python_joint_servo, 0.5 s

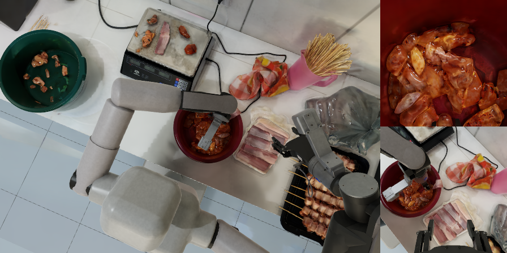R joints 11 123 25 -99 62 66 79, 343 -273 408, 39 35 -85, 73 -68 6, 55. L joints -109 -6 121 -75 -17 -26 -63, 382 -92 29, 0 0 -100, 11 99 0, 31. Camera 190 -41 1078, 11 4 -99, 38 -93 0
right.servo_j([0.200, 2.140, 0.431, -1.722, 1.078, 1.152, 1.371])
right.gripper.move(0.055)
left.servo_j([-1.898, -0.097, 2.119, -1.300, -0.300, -0.457, -1.102])
left.gripper.move(0.031)

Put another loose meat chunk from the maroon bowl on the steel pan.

right.gripper.move(0.056)
left.servo_j([-1.854, -0.090, 2.101, -1.293, -0.258, -0.444, -1.112])
